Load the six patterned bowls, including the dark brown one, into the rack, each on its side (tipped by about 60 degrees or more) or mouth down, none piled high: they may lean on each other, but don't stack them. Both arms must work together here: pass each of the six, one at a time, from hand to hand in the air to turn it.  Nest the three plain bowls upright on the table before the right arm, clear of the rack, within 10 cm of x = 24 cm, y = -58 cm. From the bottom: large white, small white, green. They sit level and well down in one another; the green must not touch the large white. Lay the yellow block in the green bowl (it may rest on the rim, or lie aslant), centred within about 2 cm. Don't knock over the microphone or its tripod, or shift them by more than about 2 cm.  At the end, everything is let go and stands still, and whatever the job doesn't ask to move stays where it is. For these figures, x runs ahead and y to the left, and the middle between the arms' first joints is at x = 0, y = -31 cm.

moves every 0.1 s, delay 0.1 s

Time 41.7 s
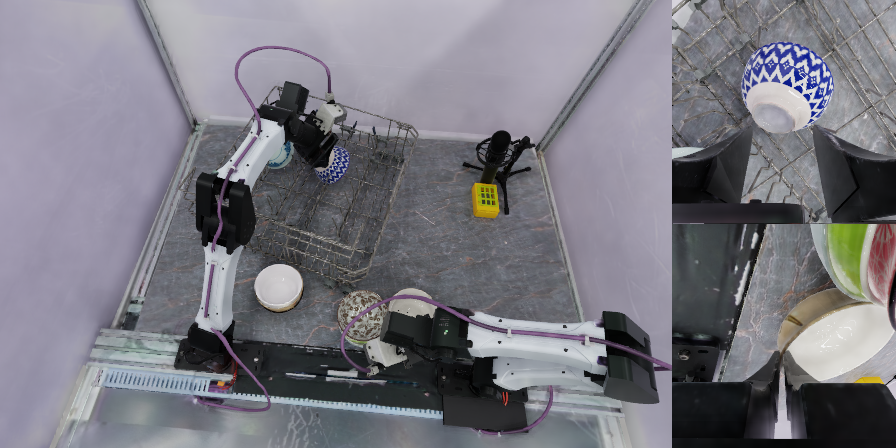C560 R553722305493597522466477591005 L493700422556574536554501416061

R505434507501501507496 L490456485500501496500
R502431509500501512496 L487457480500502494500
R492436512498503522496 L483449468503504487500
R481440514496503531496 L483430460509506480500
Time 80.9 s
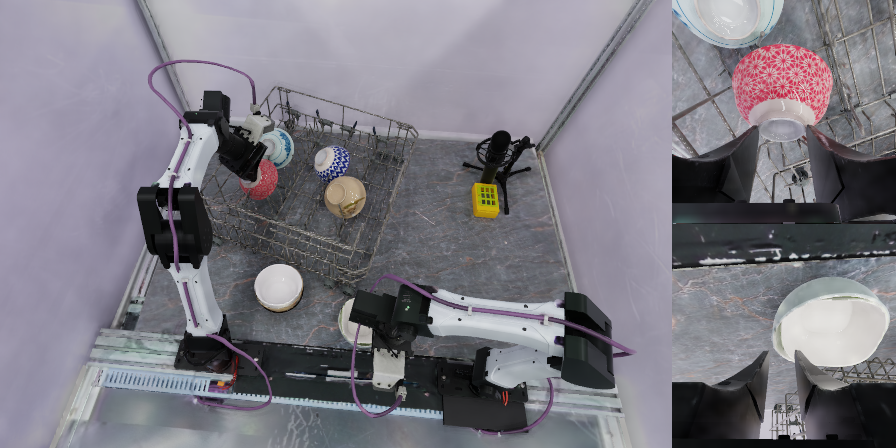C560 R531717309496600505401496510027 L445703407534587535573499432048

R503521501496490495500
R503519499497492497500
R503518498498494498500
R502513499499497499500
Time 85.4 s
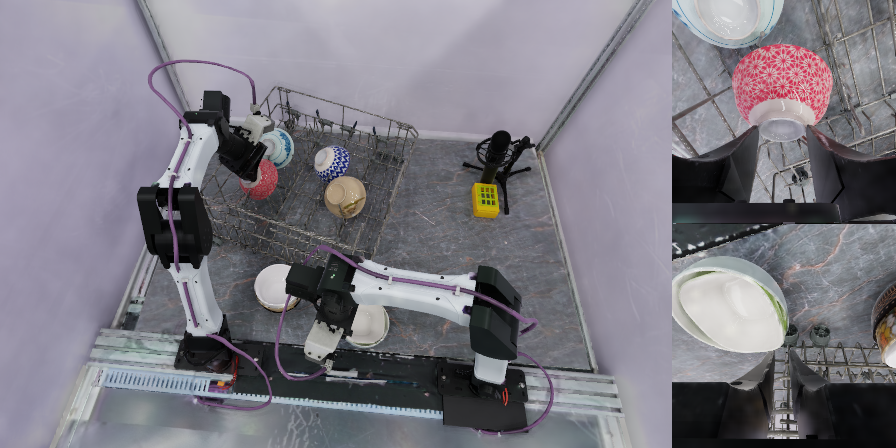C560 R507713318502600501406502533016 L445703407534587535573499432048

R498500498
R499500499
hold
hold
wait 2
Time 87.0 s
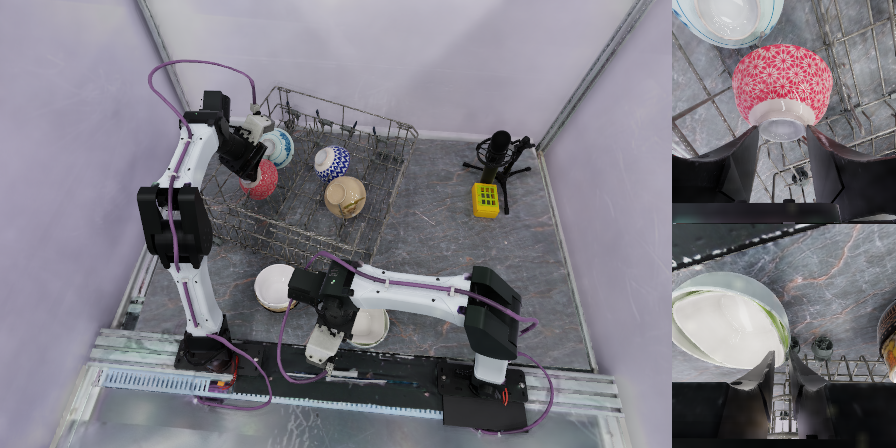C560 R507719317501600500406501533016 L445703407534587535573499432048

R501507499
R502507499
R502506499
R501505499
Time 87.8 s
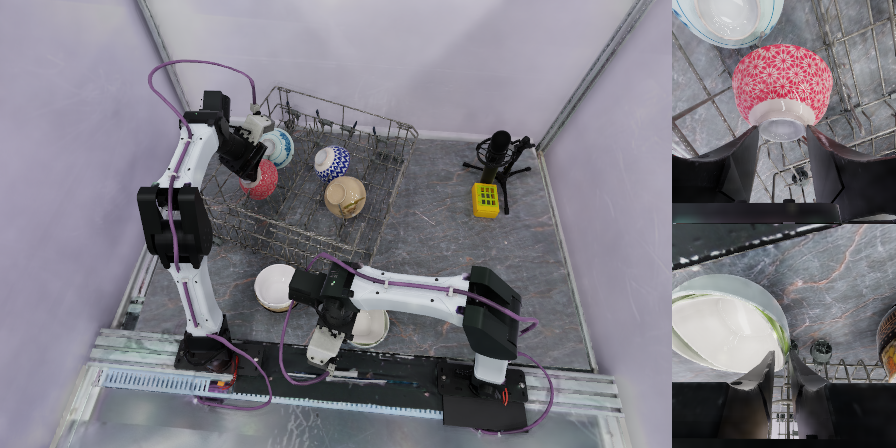C560 R507720317501600500405501530016 L445703407534587535573499432048

hold
hold
hold
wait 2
R500500499500500500485
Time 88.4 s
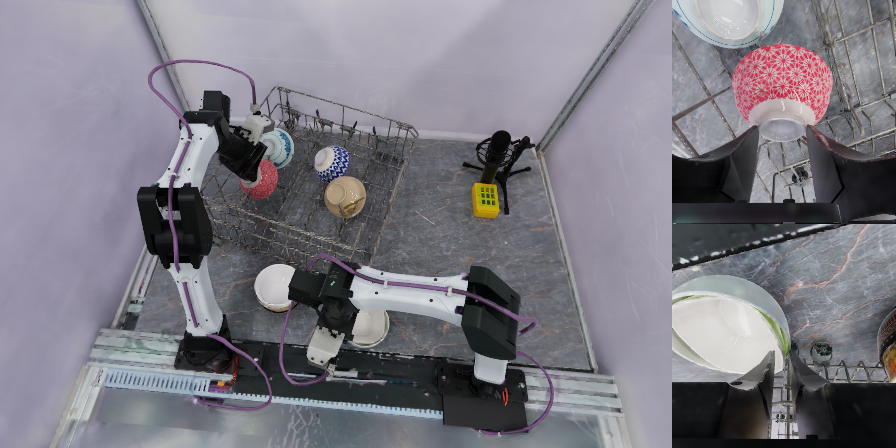C560 R507720317501600500405501530016 L445703407534587535573499432048

R500500499500500500485
R501500499500500499492
R503499500
R503499500
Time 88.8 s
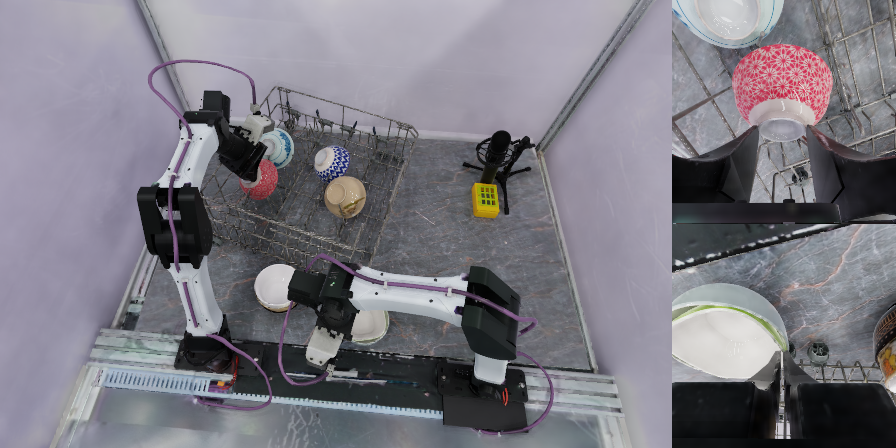C560 R506720317500600500405500530003 L445703407534587535573499432048

R503499500
R503499500
R502499500
R502499500
R502499500
R502499500
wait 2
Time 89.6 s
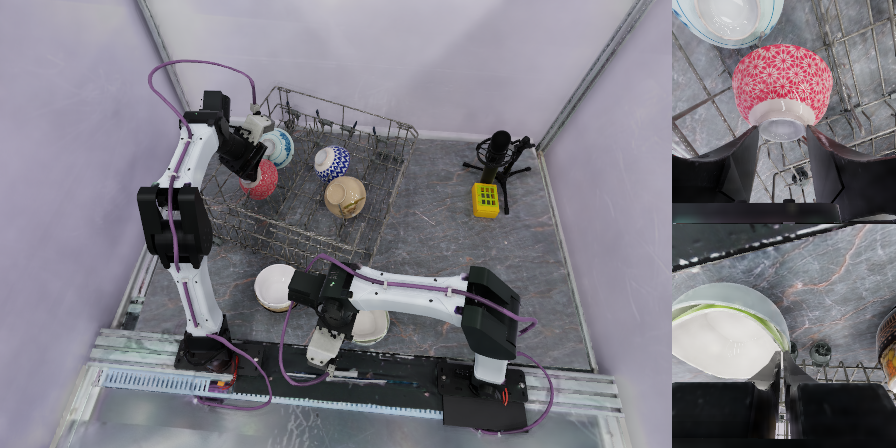C560 R507720316502600500405502530003 L445703407534587535573499432048

R498499501
R498499501
R498499501
R498499501
R498499501
R498499501
R498492501
R498486501
R498478501
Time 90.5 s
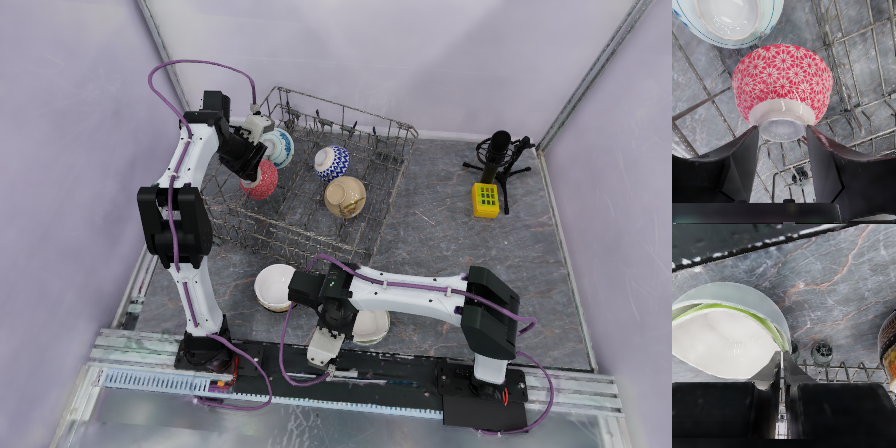C560 R507720316502600500405502530003 L445703407534587536573499432048

R499474501
R502475500
R503477500
R504484499
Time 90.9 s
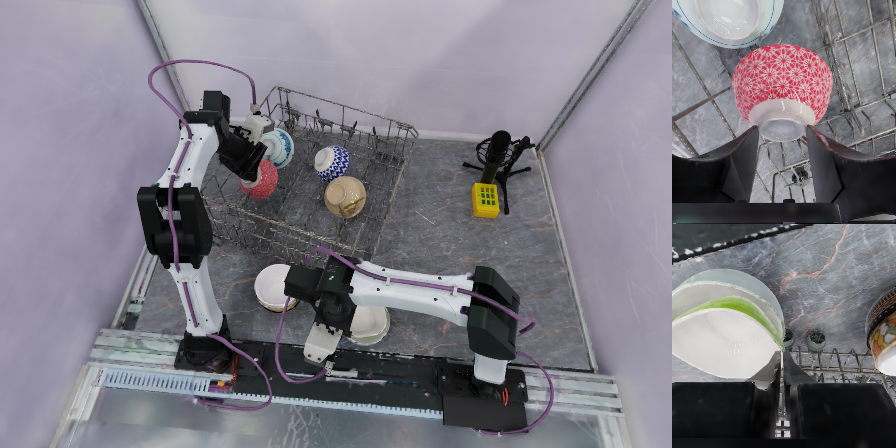C560 R506714317501600500405501530003 L445703407535587536573499432048

R503489499
R503493500
R501494500
R500494500
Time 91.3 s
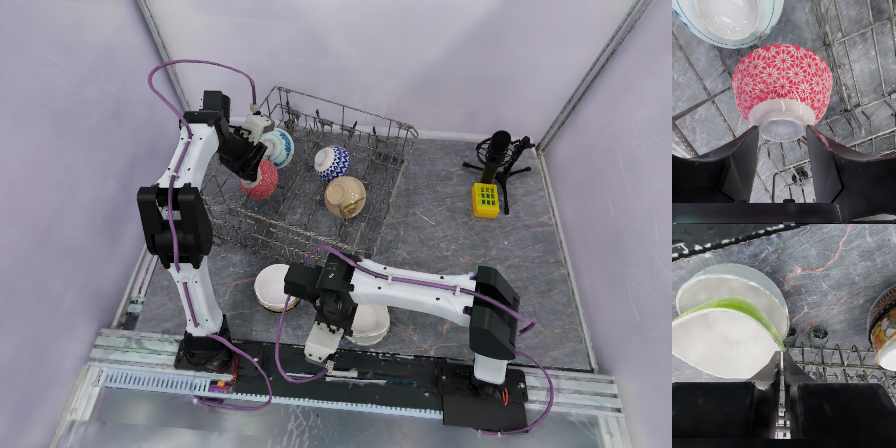C560 R507712316503600499405503530003 L445703407535587536573499432048

R500494501
R499494501
R499494501
R499495501
R499496501
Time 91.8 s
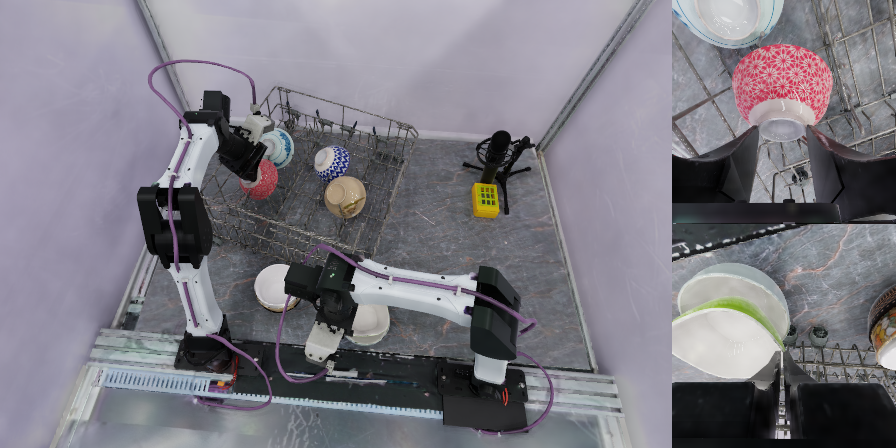C560 R507711316502600500405502530003 L445703407535587536573499432048

R499497500
R499499500
hold
hold
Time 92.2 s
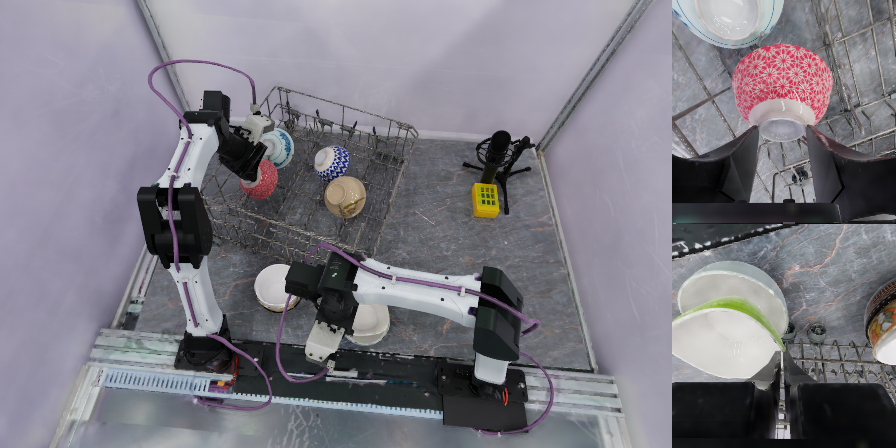C560 R506710316501600500405501530003 L445703407535587536573499432048

hold
R501490500 L500500500500500500514
R501480500500501500498 L500500500500500500513
R512476502500510500498 L500500500500500500513
R525478504499519499498
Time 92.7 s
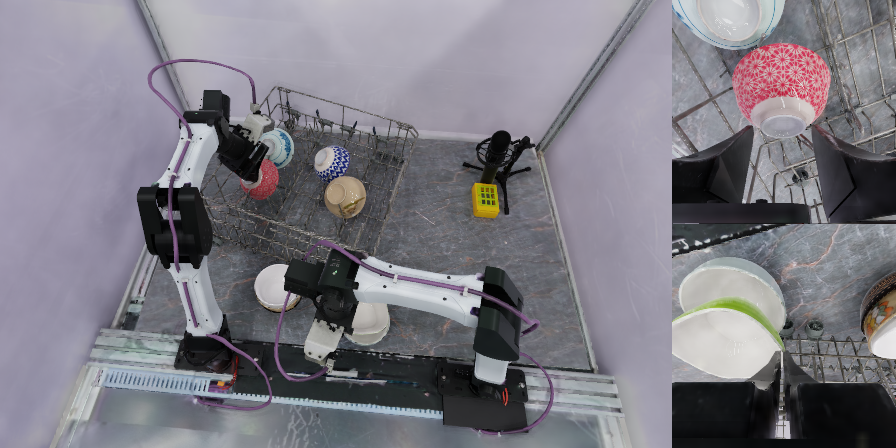C560 R506707317500600500405500530003 L445702407535587536573499431059

R545488506499532498498 L498491496
R556494509498541497498 L497481494
R565502512498548497498 L495467492
R565505512498550497498 L495461487498501499500
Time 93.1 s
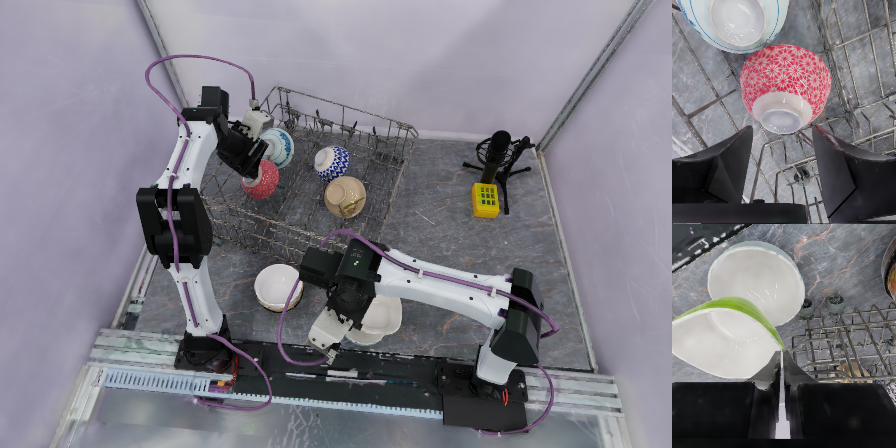C560 R518700319499600501419498559003 L445697409535585539573502431060

R562507511498551497498 L493458478499501497500
R559507510498551498498 L491460470499502494500
R558507510498551498498 L488452458504503489500
R559507509498551498498 L489440451511505484500
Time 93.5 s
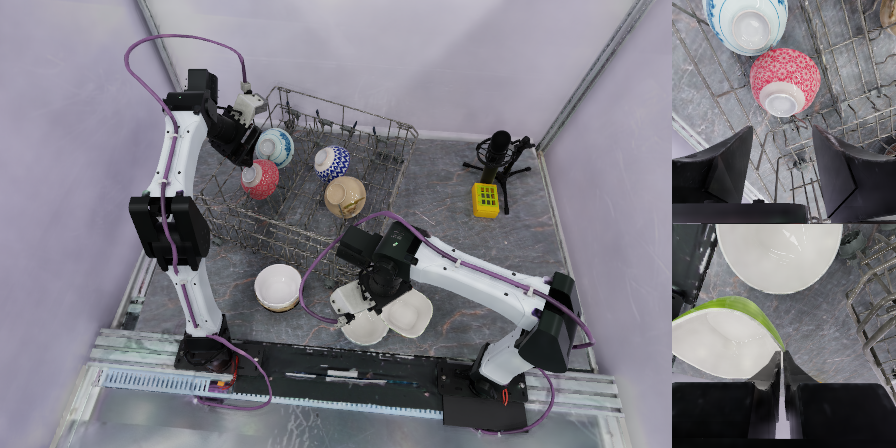C560 R537700323500600501457499590003 L443683405539582542573501431060

R558507508498551499498 L495436441516506480500
R558507508497550499498 L503442432516508479500
R558508507497550499498 L517461427512509480500
R557508507496549499498 L526476427509509482500
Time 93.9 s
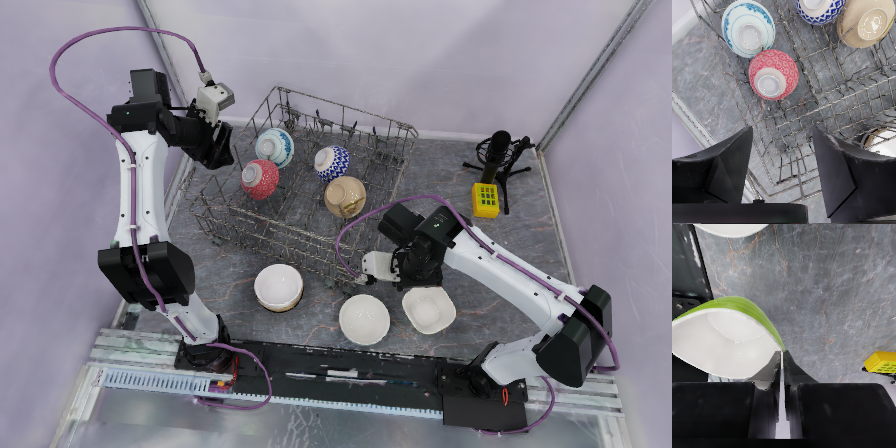C560 R553700327499600502500498600003 L440661388551565556572504431060

R556508505496548499498 L533492425506509484500
R554508505496546499498 L533496426506507486500
R551508504496544499498 L535500428505507489500
R550508504495543500498 L536504429503508492500
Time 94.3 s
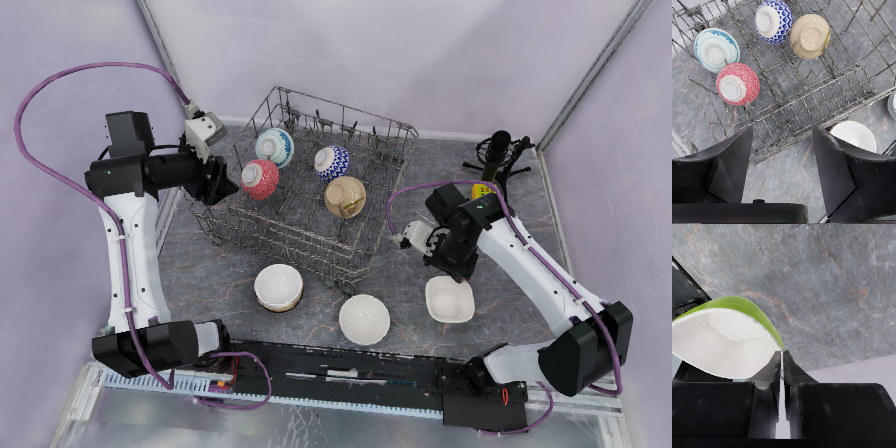C560 R572699331500600502548498588003 L449654363563551559567504426060

R549508504495542500498 L541517434499511499464
R549508504496542501498 L546531438495515506464
R547508506496541501498 L549549446490518517474
R546507509496541501498 L544560458489515527500
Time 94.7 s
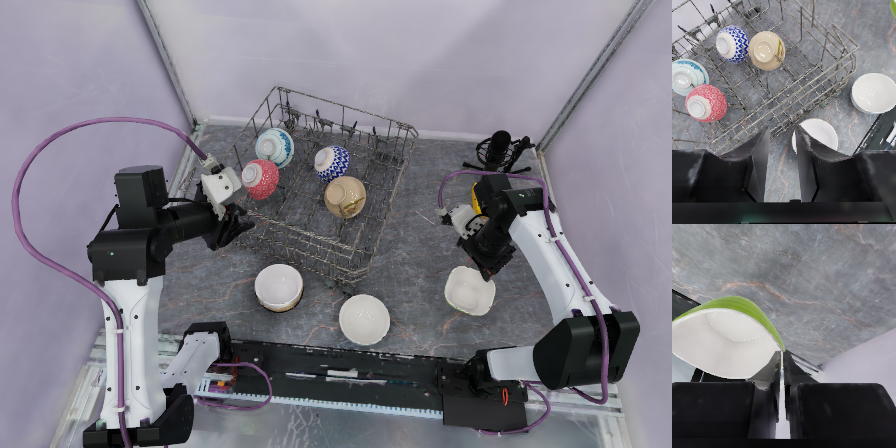C560 R590700332500600501584499554003 L467654335576545547546514412024

R546506512497541501498 L540566471491511535500
R547506512497541501498 L536568481496506540500
R548506511498542502498 L536567488501503542500
R548507511498542502498 L539568490504503542500
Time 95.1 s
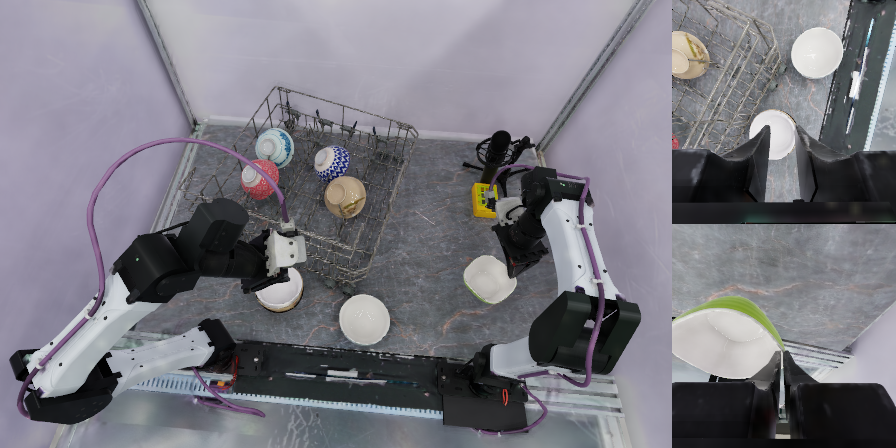C560 R603699334500600500598500520003 L482667318571567520512516402024

R548507512498542502498 L541567486506506542500
R548507512498543502498 L541563480507509540500
R546507511498541502498 L542556476507513537500
R544507509498540502498 L543549473507516535500
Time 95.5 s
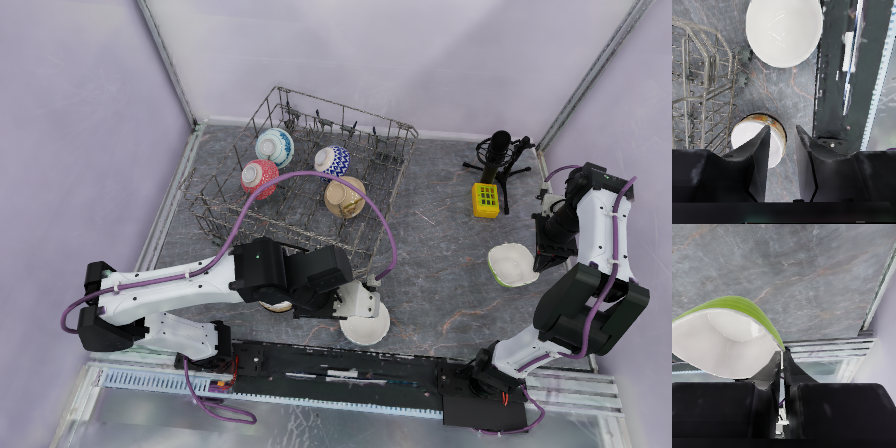C560 R619699338500600500597500478003 L498688309539591510487516402024

R534508506498532502498 L538548475506516531500
R526508505498526502498 L530552478505516530500
R514508502497516503498 L513547489505511523500
R507508501497510503498 L503538497505508517500
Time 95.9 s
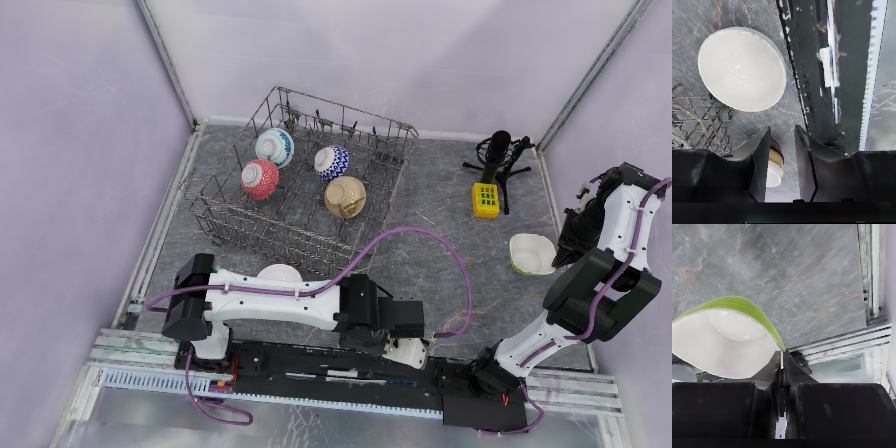C560 R629699340500600501586500449003 L514703298514599506466511407024

R504508500498506503498 L494522503505505510500
R503509499498504503498 L494512506505503507500
R503509499498503502498 L492509506505502506500
R504509499498503502498 L492509507505502506500
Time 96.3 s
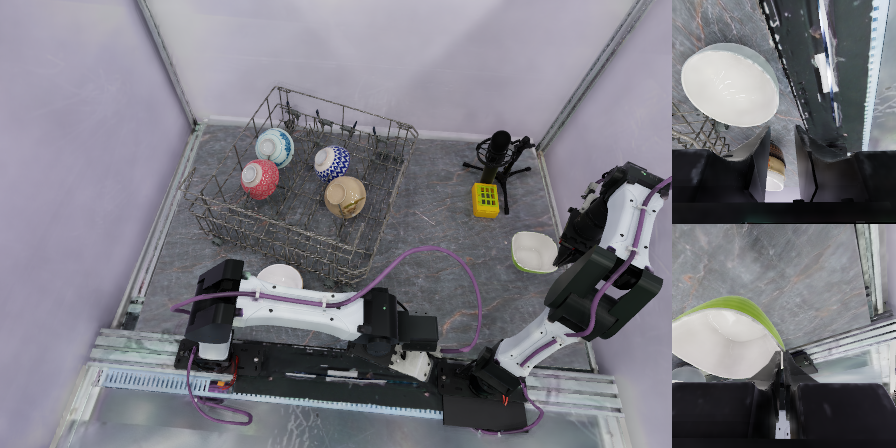C560 R630699340500600500584500445003 L516708297508599506462509408024

R503508499498502502498 L492509507505502506500
R502507500 L492509507505502506500
R501504500 L492510506504502506500
L492509505503501506500
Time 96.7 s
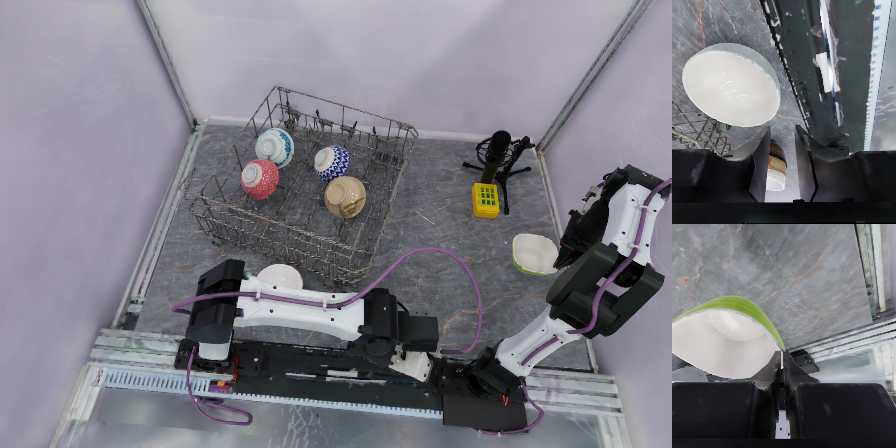C560 R631701340498600498583500444003 L516708297507599507460510409024

L493506503502500504500
L494504502501500503500
L495502501
L497500500
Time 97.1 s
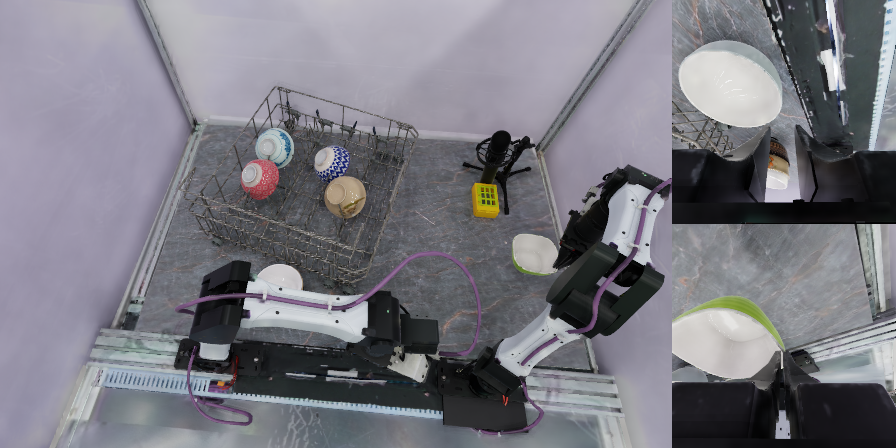C560 R631701340498600498583500443003 L515710298504599510459510409024

L498500500
L498499499
hold
hold
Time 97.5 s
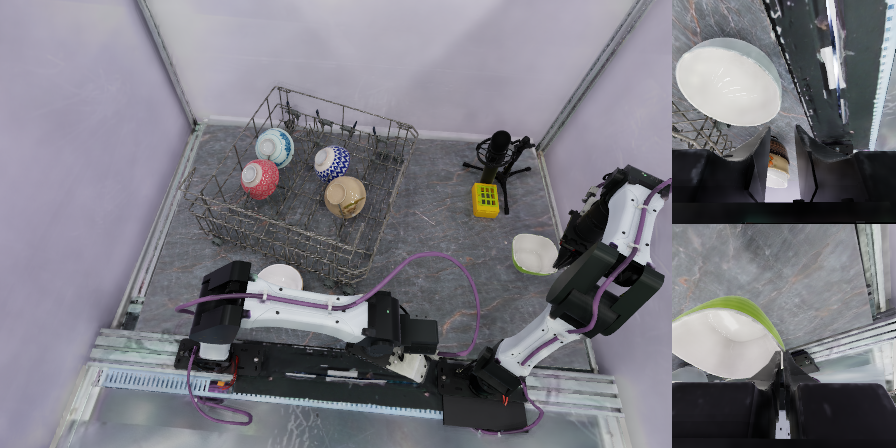C560 R631701340498600498582500443003 L514710298503599510459510409024

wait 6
L503507501501500500500
L504515503502500500500
L505521503
L506526504
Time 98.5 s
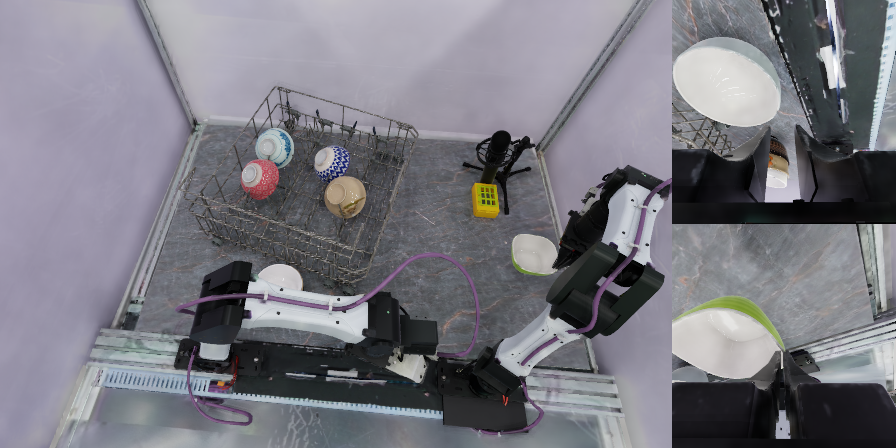C560 R630701340497600498582501443003 L514712298502599510459510409024

L508525504
L509523504501500497500
L509521505501500497500
L508520505501500497500
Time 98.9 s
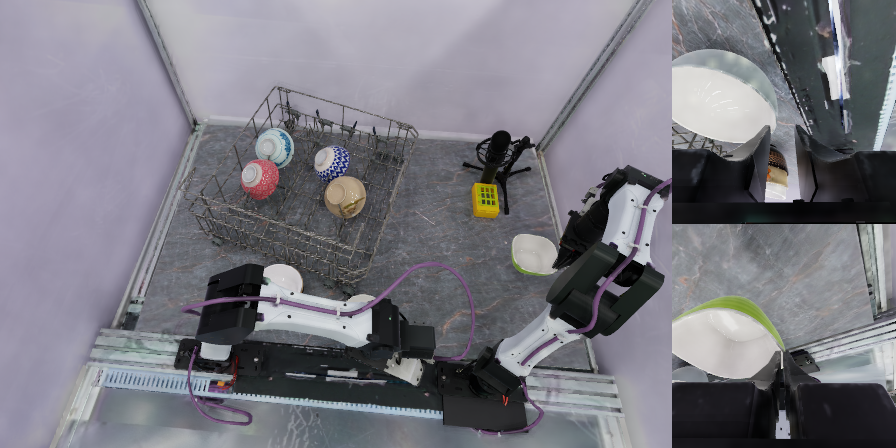C560 R630701340497600498582501443003 L513719298501599510459510409024

L508515505501500497500
L507510504501500497500
L507505504
L506503504
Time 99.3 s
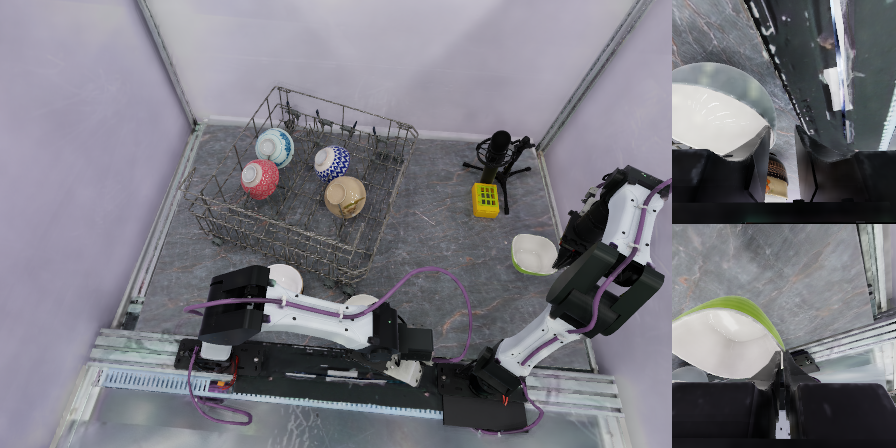C560 R630701340497600498582501443003 L514722298502599510459510409024

L504503504
L503503504
L502503504
L502502503
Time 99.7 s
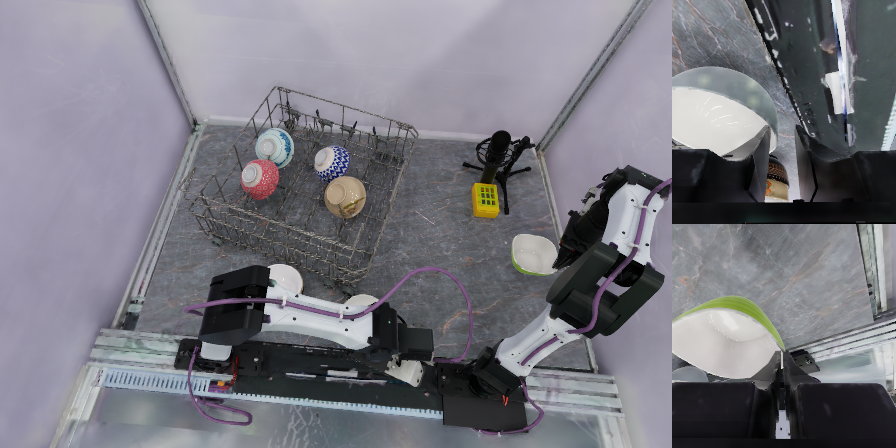C560 R630701340497600498582501443003 L515723298503599511459511410024

L501501503
L500500502
hold
hold
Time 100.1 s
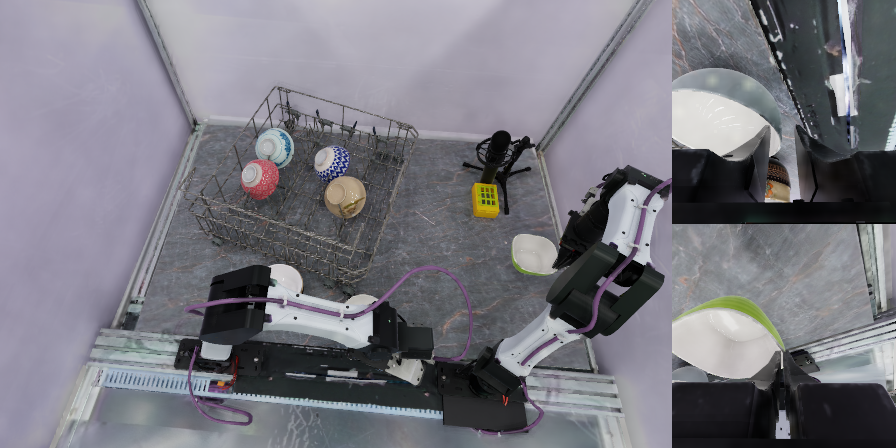C560 R630701340497600498582501443003 L515723299504599511459512410024

hold
hold
L500500500500500500476
L500500500500500501476
L500500500500500500485
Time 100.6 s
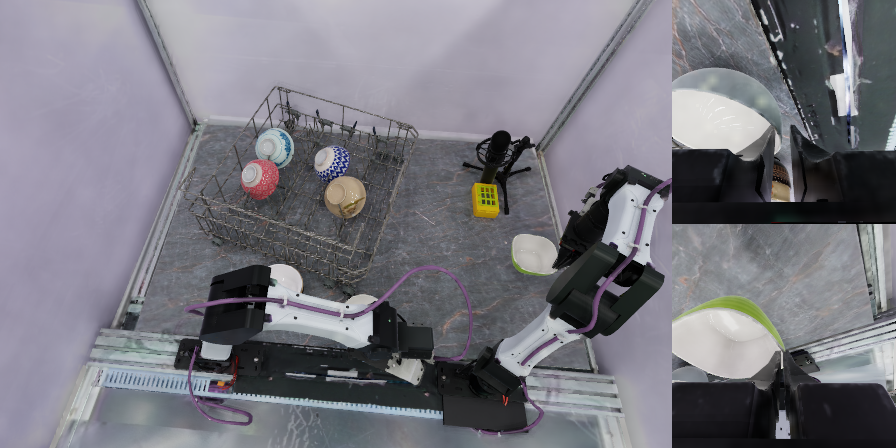C560 R630701340497600498582501443003 L515723299504599511459512410010

hold
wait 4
L500490499
L501481500
L509468508499506500496
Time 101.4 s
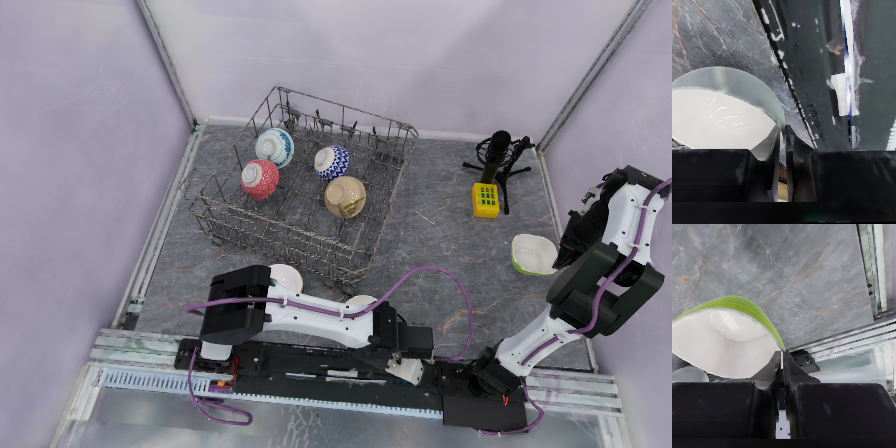C560 R630701340497600498582501443003 L515723299503599512459512410005

L519456515499511499496
L538461531499521497496
L547473542500530497496
L551486549501537500496
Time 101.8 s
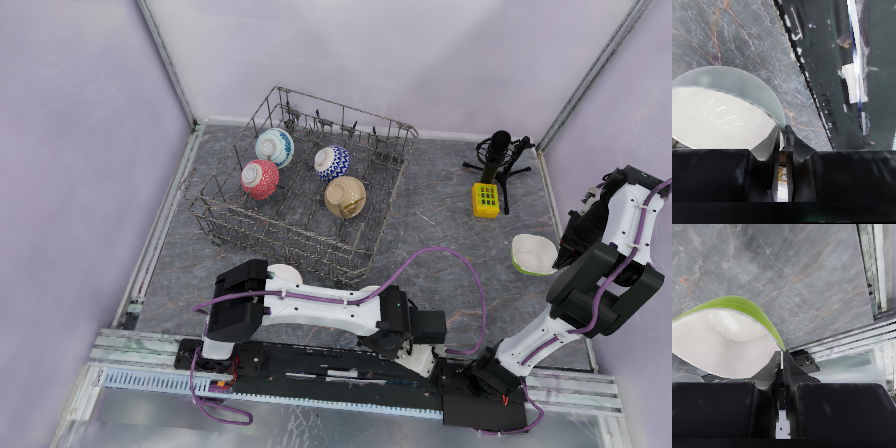C560 R630701340497600498582501443003 L522714305506599509451511414005

L553491550502541500496
L557489549502544499496
L559485548501545497496
L555483544501543496496
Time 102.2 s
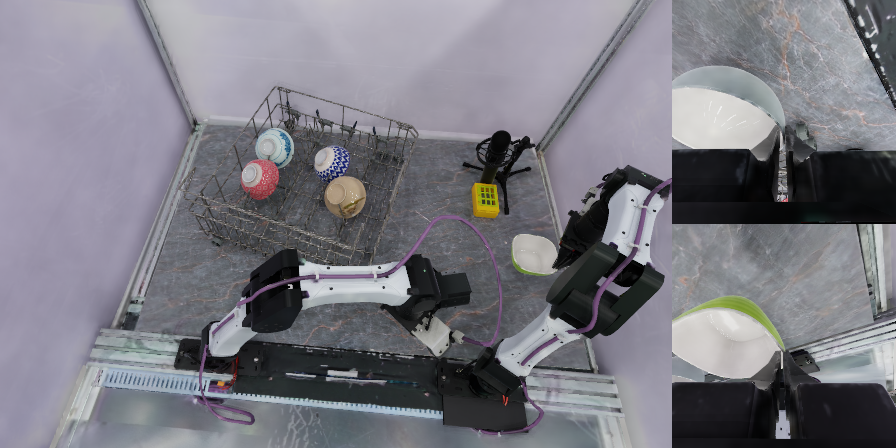C560 R630701340497600498582501443003 L541715323507599508422510439005

L549484539501540497496
L535485528501532498496
L526486518500526499496
L513486506499517499496
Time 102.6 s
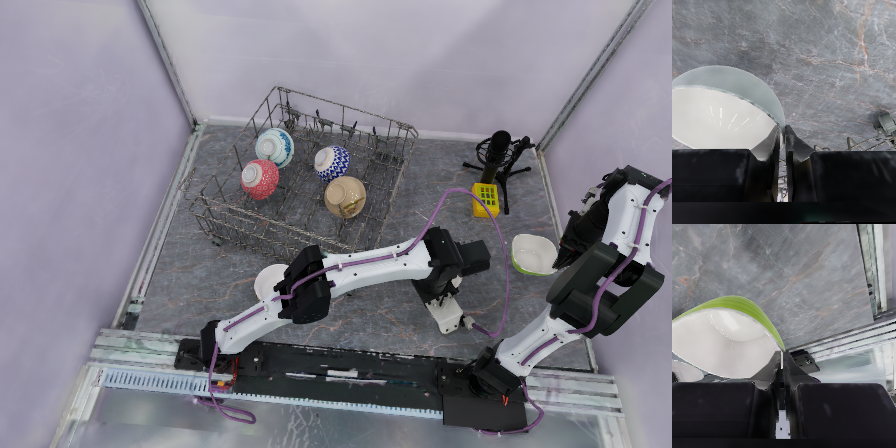C560 R630701340497600498582501443003 L554714335511599506408512463005

L505485499499511499496
L500485496499506498496
L501484497499504497496
L504484498500502495496
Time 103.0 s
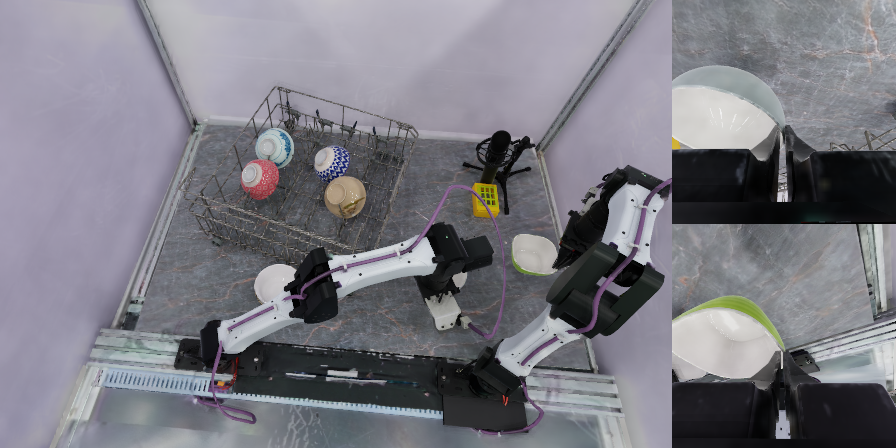C560 R630701340497600498582501443003 L555715336508600504404509473005

L505483498500502495496
L505484499500501495496
L504484499500500495496
L504484500501500495496
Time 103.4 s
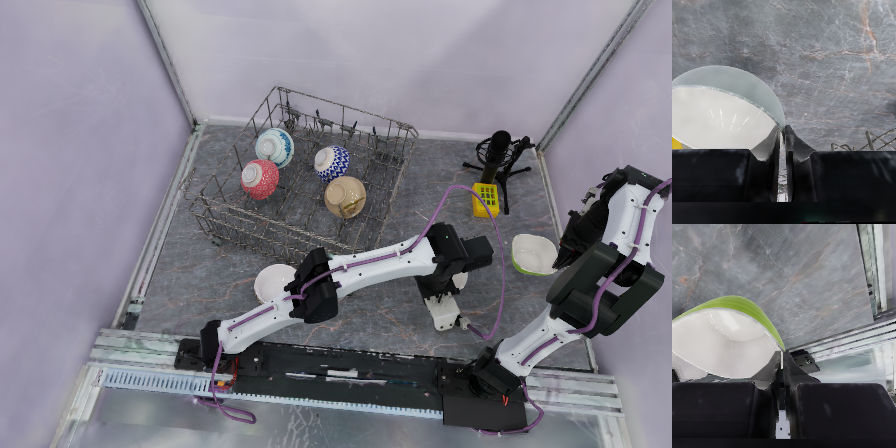C560 R630701340497600498582501443003 L555715336508600503404509475005

L504485500501500496496
L503486500501500496496
L502491500
L499498500
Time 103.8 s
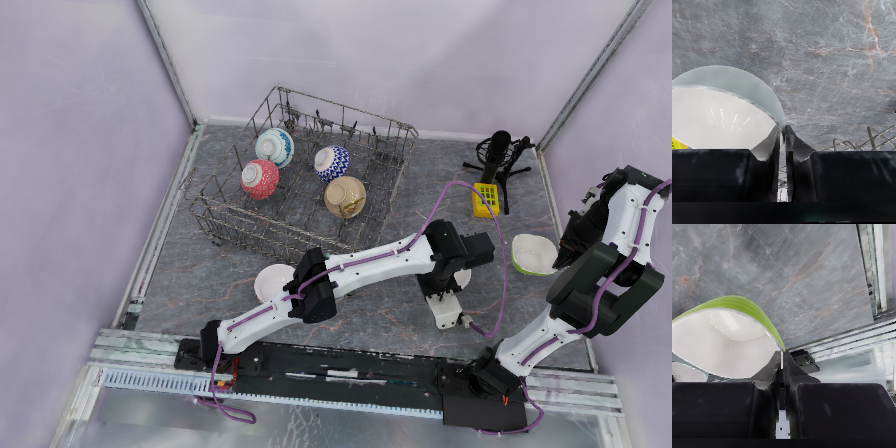C560 R630701340497600498582501443003 L556711336512599504404512475005

L499503499
L499508499
L499510499
L499509500
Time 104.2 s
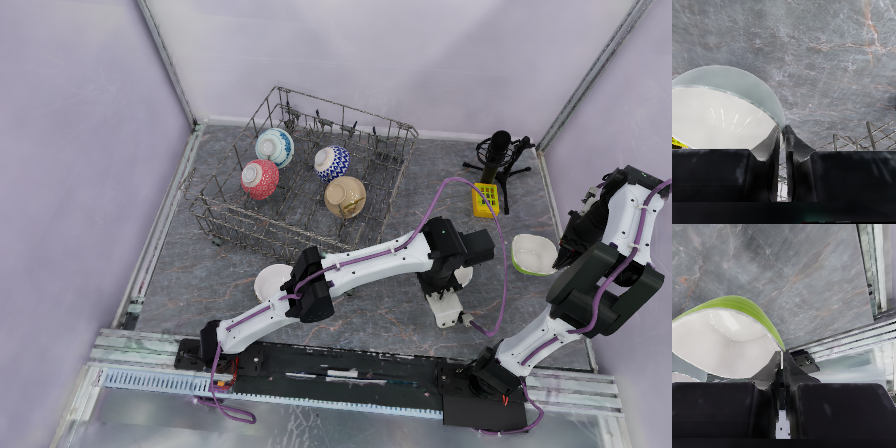C560 R630701340497600498582501443003 L556709336513599504404514475005

L500508500
L502503500
L502502500
L502502500
L501502500
L501502500
L501512500499499502496
L501522500498498504496
L501529500497498505496
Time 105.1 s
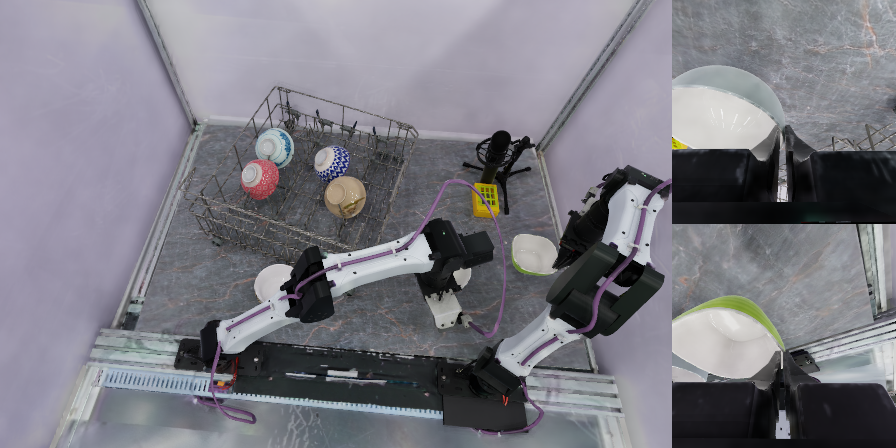C560 R630701340497600498582501443003 L555711336512599503404512475005

L501534500497498504496
L501530501498498503496
L500526501
L500515502
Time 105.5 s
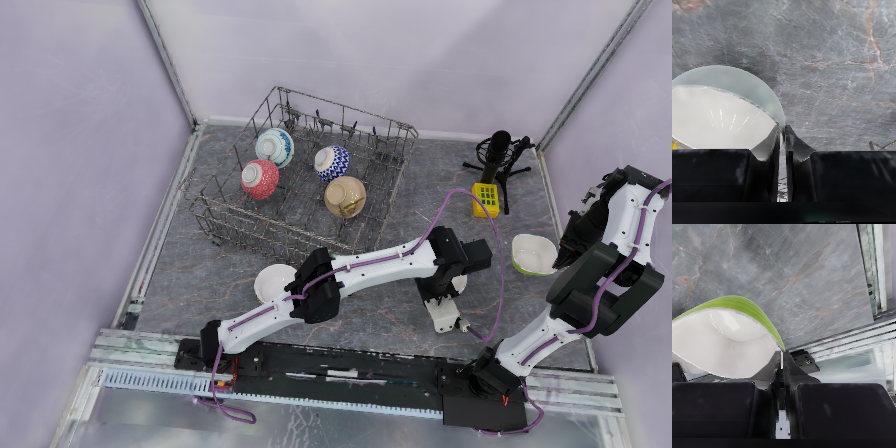C560 R630701340497600498582501443003 L556720335507600501404508475005

L500509502
L499501502
L497501501
L495501501
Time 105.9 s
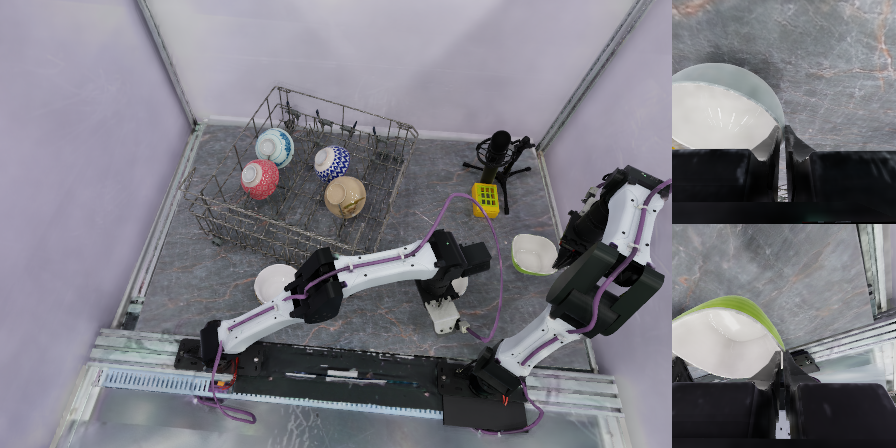C560 R630701340497600498582501443003 L557722335508600502404509475005

L494501500
L494501500
L495501500
L496500501
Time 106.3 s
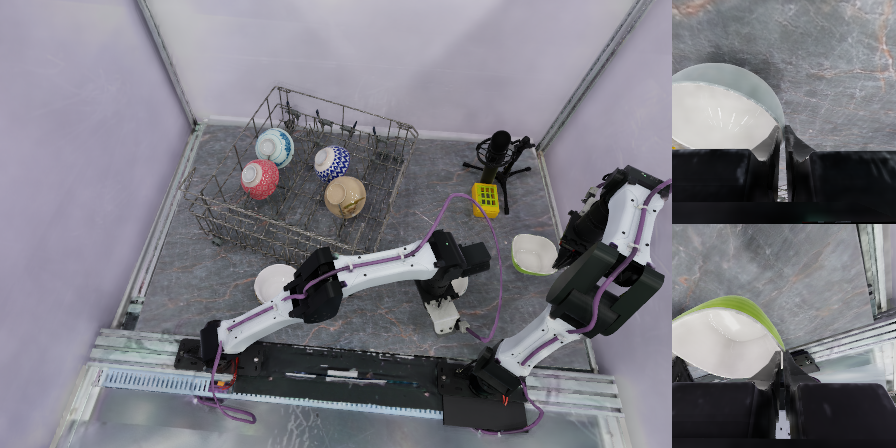C560 R630701340497600498582501443003 L557723335509600502404509475005

L496500501
L497500501
L497500501
L497500501
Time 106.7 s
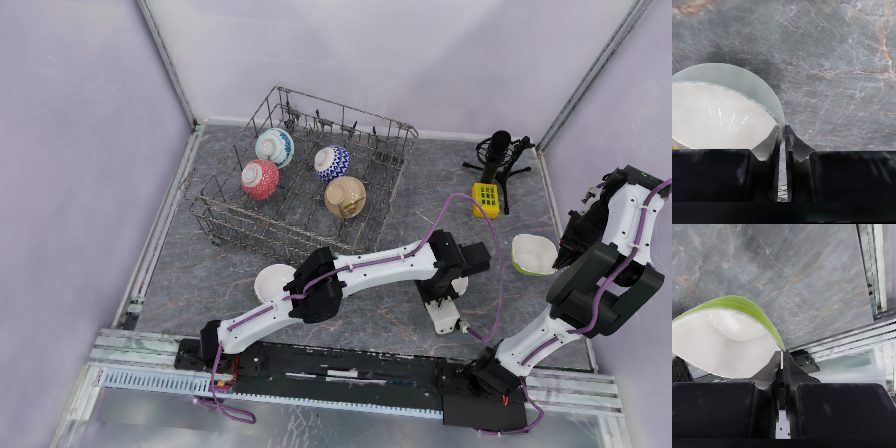C560 R630701340497600498582501443003 L557723335509600502404509474005

L497500501500500501516
L497500501500500501516
L497500501500500501515
hold
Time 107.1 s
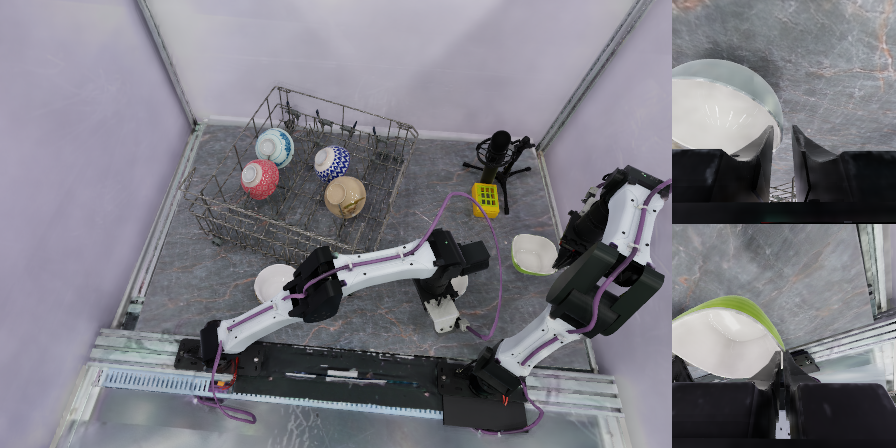C560 R630701340497600498582501443003 L556723336509600502404509472019

L501500496
L501500496
L502500496
L501500497
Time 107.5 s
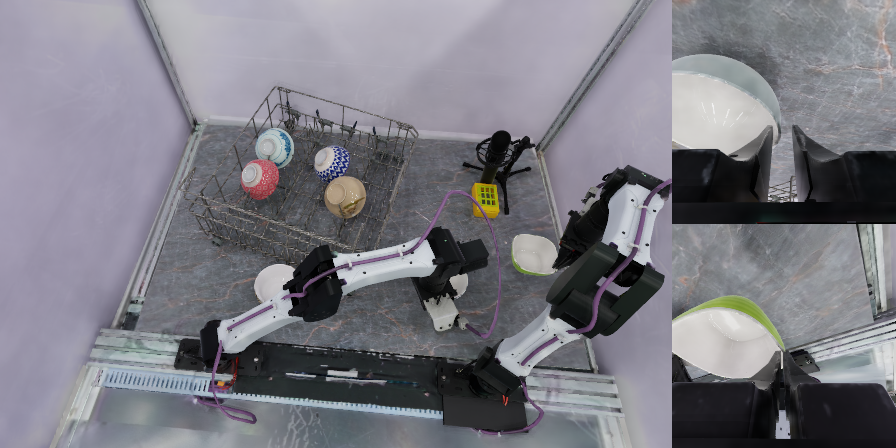C560 R630701340497600498582501443003 L555723337508600501404508472020

L502499499
L501488499501501498500
L501477499502501496500
L500463499502501494500
L499454499503501493500
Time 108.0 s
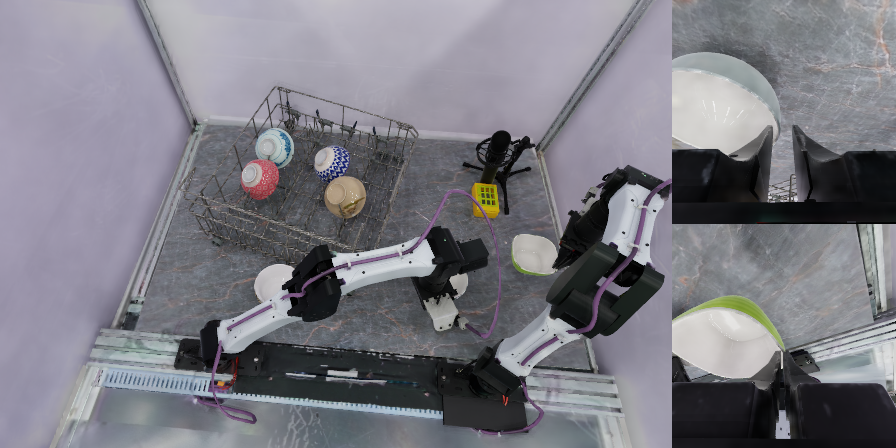C560 R630701340497600498582501443003 L555720337509600502404510472020

L493453497503500493500
L489455496503498493500
L470464488502492495500
L453474481502487498500
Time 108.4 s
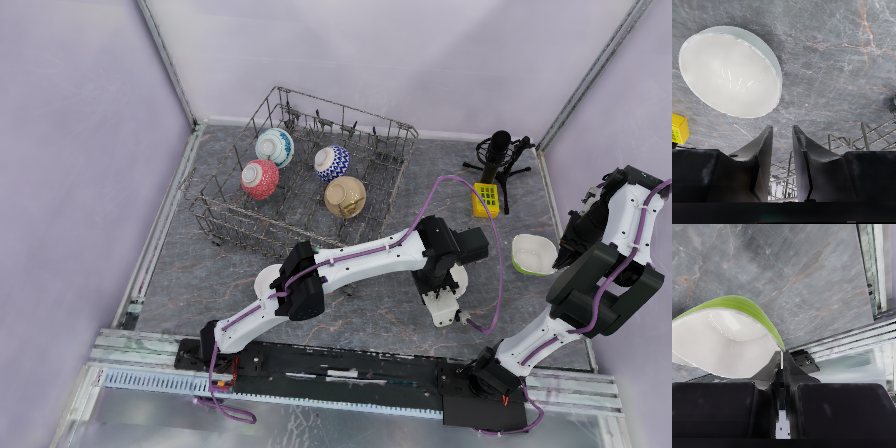C560 R630701340497600498582501443003 L552707335516599504405517472020

L439483475501481499500
L438483474502478497500
L437485477502475496500
L435488480502473496500
